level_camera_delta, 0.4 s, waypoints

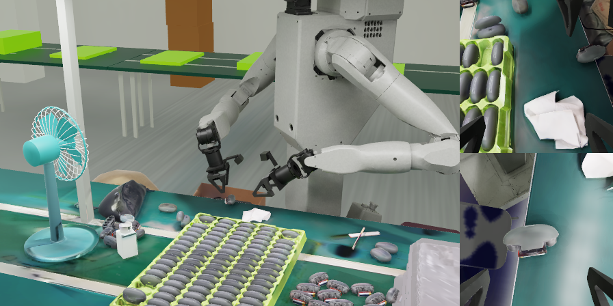R -23 821 1881, 30 95 -11, -15 -6 -99, 89. L 106 759 1711, -73 62 28, 40 6 91, 89. Camera 890, 0 34 94, 100 0 0

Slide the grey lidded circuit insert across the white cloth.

R510510499506488501500 L501499501500500500500
